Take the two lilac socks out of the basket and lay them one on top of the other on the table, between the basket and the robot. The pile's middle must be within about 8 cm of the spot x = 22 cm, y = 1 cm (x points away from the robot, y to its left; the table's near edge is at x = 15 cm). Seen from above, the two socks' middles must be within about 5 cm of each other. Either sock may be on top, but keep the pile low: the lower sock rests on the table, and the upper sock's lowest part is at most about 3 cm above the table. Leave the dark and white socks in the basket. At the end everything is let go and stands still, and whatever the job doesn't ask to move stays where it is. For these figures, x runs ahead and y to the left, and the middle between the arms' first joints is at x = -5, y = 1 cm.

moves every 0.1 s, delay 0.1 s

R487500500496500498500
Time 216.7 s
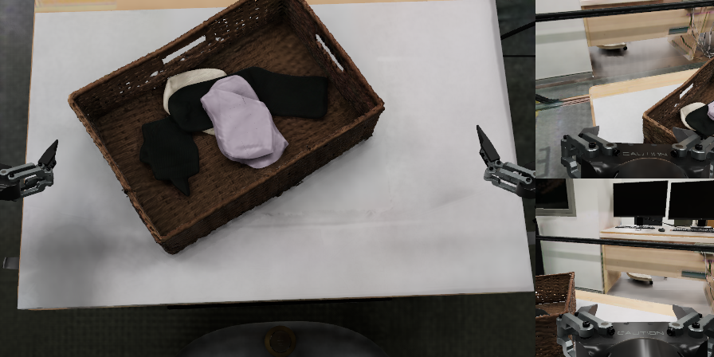C575 R581701329470526592595500532101e589679172 L417704325515559579598503479101e388654176

R474501500492499497500
R463496500490498497500
R462496501489498496500
R463493502492498496500
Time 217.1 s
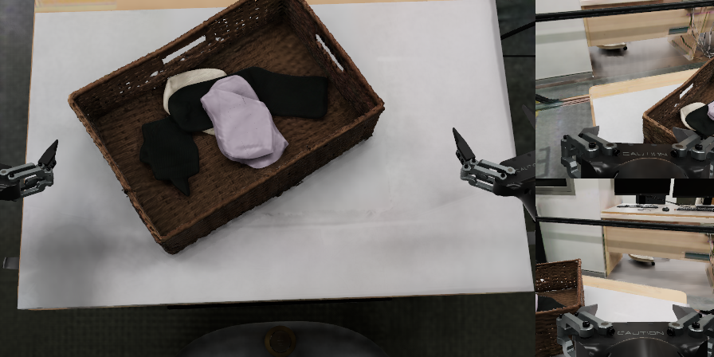C575 R571703329471540587595500531101e591679174 L417704325515559579598503479101e388654176

R464493502492498496500
R462496501490498496500e559484534
R462494503491498496500e601455553
R460501497488496494500e601444576
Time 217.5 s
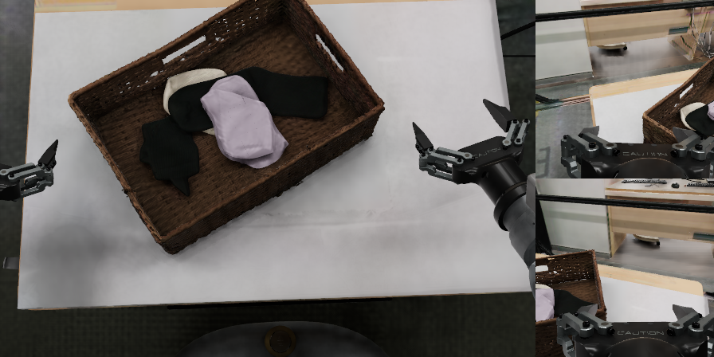C575 R558701330473553581595500532101e603677186 L417704325515559579598503479101e388654176

R459502496488496494500e574451591
R463499499490496494500
R464497501490497494500
R463496502490497495500e507482589
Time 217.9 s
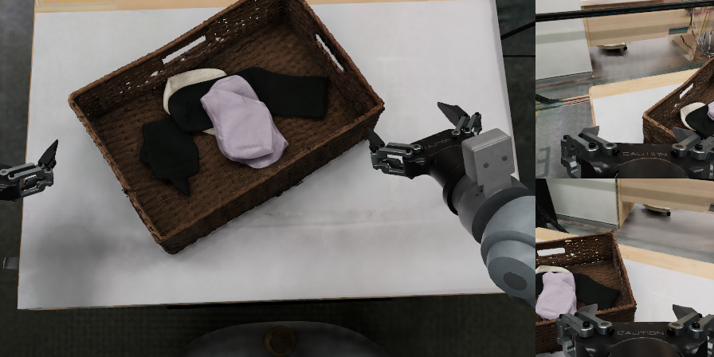C575 R543703328476569568594500534101e629660219 L417704325515559579598503479101e388654176

R465494504491497495500e497485581
R467496505491498495500
R464497505491498495500
R465498505491498496500
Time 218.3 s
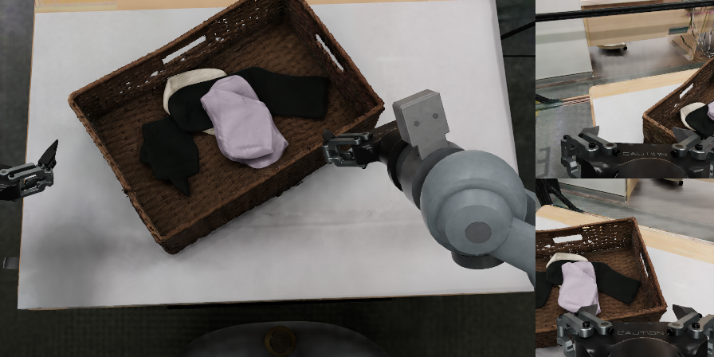C575 R528703328479581555593499537101e626657250 L417704325515559579598503479101e388654176

R466501506491499496500
R466505504490499495500e464496553
R467507503490499496500e466489550
R471510506490499495500
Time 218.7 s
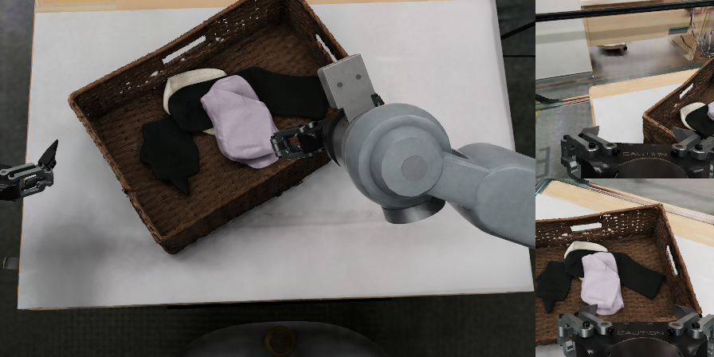C575 R513704327483589542592499539101e611657273 L417704325515559579598503479101e388654176

R472514504490499495500
R473514504491500496500e470482535
R485509504494500497500e484479525
R490509505496500497500
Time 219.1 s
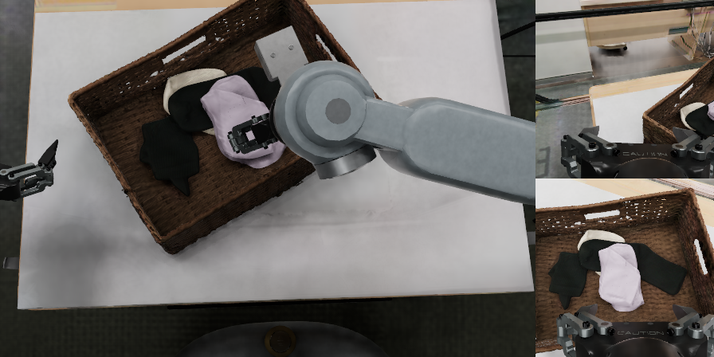C575 R502710328488595528592500540101e599653287 L417704325515559579598503479101e388654176

R490512502495500498500
R489512500495500498500e488483516
R492509502496500498500e491476517
R495506504497500498500
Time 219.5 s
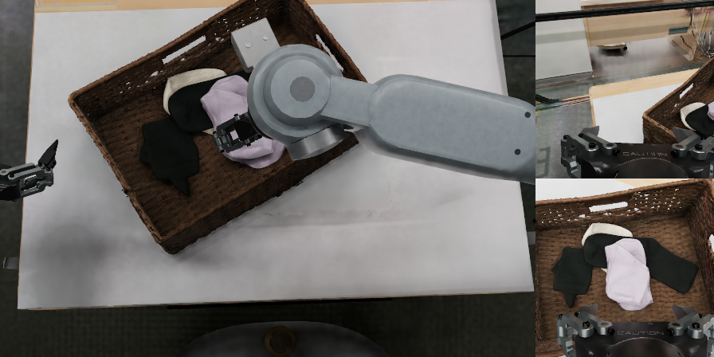C575 R497714328491597522591500541101e593648293 L417704325515559579598503479101e388654176

R496506502
R495506501498500499500e494482510
R495506500497499499500e493475513
R497504504
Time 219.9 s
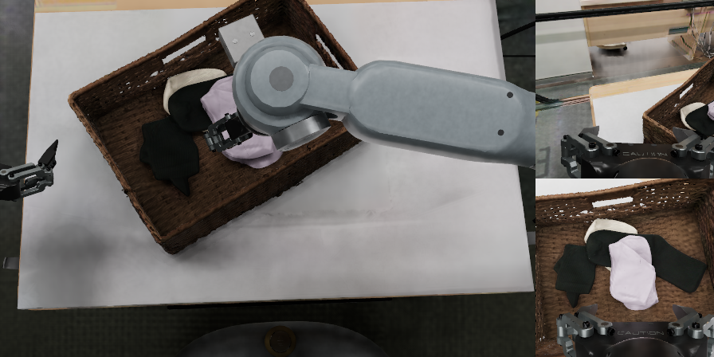C575 R495717328492598517591500541101e590642297 L417704325515559579598503479101e388654176

R497504502498500498500
R498502500e494487506
R500500502e499487505
R501499503
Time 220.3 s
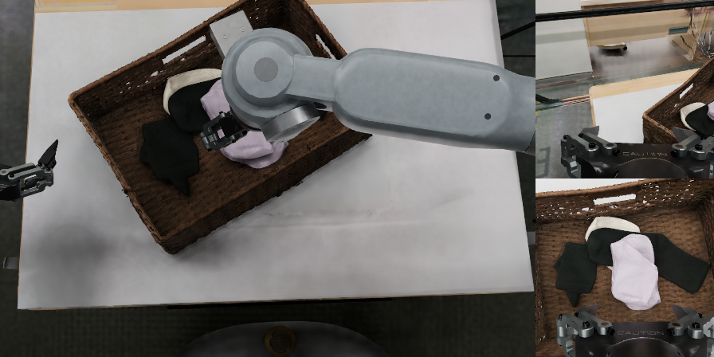C575 R494718328494599515591500541101e588637300 L417704325515559579598503479101e388654176

hold
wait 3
R498513503
R497525507
R499535507500501500500e493501503
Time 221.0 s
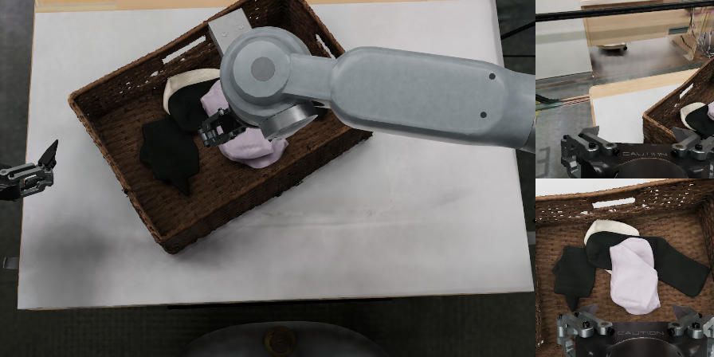C575 R493720330493599516591500541101e587637300 L417704325515559579598503479101e388654176

R498536509e491497504
R501531511
R500531509
R499535506
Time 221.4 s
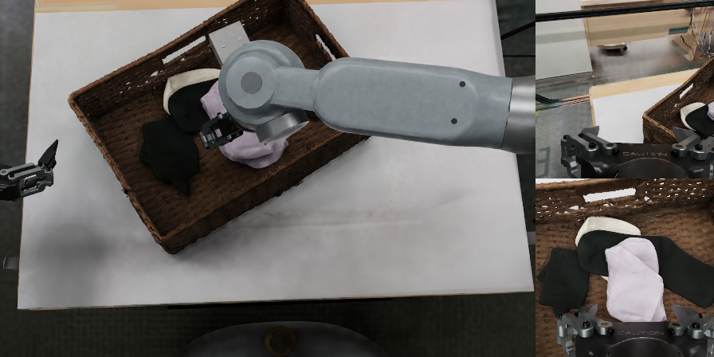C575 R492734333493598516591500541101e583639301 L417704325515559579598503479101e388654176

R500525502e491498504
R501519502e492492505
R501516507
R501518505
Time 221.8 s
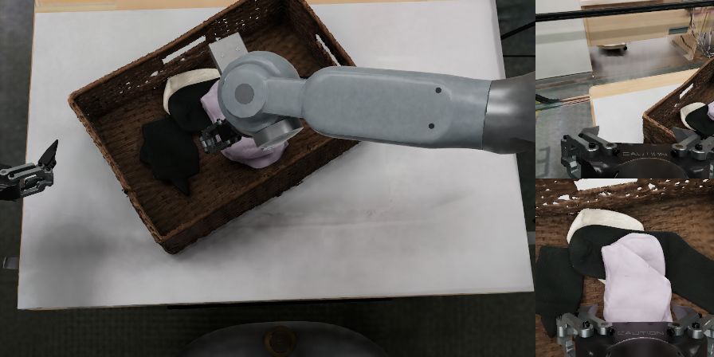C575 R491744335493598516591500541101e579640302 L417704325515559579598503479101e388654176

R500518502
R500511501500500500460e495497502
R501505500500500500460e498494503
R501499502500500500460
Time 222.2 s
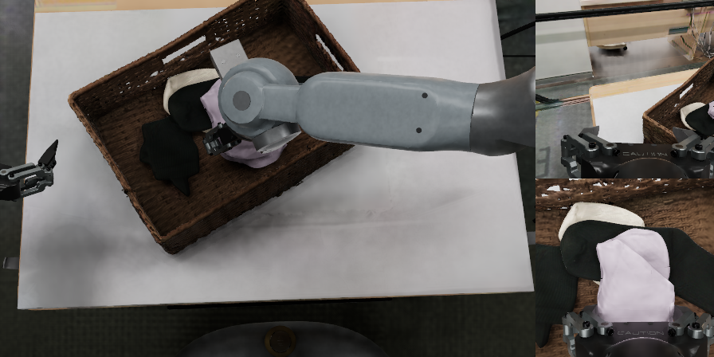C575 R491749335493599516591500540090e577641302 L417704325515559579598503479101e388654176

R501500501500500500460
R500500500500500500460
R500500499500500500460
R500501498500500500460
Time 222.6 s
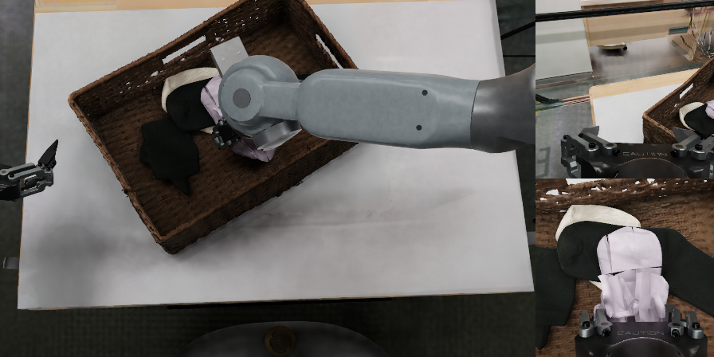C575 R491748336493598516592500540058e577640302 L417704325515559579598503479101e388654176

R500500498500500500460
R501500498500500500460
R501501497499500500460
R501501498499500500460
